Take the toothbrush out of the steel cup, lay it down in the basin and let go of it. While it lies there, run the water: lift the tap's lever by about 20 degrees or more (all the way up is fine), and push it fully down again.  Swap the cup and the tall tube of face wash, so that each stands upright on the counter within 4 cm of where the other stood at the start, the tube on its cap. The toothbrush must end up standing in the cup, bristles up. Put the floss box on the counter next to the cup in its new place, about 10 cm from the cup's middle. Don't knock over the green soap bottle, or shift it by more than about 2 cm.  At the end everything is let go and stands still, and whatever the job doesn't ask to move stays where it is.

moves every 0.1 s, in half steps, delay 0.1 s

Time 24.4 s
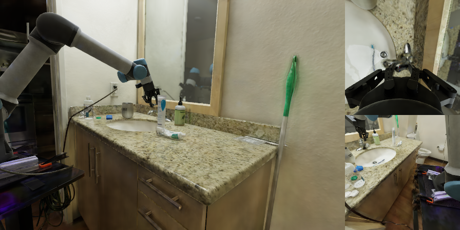C509 R473530540531590529565457563043

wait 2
R482462490
R464420478498498502500
R430392488490490510500
R400374502482482518500
R412398510484484516500
R434424512488486512500
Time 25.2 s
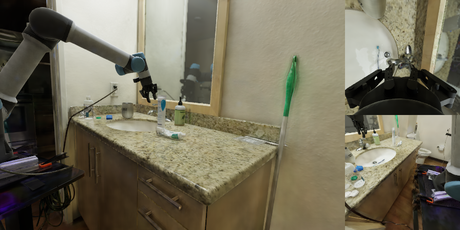C509 R466521538526593527565462566043

R458452508494492506500
R478470504
R488480504
R492484504
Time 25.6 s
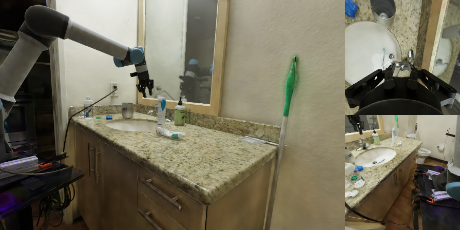C509 R460515539521595524564468570043

R496486504
R498490502
R500494500
hold
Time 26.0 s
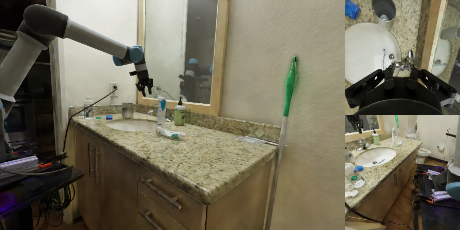C509 R459513539521595524563468570043

hold
R502504500
R502506500
R500506500
R500506500
R500506498
R500506498
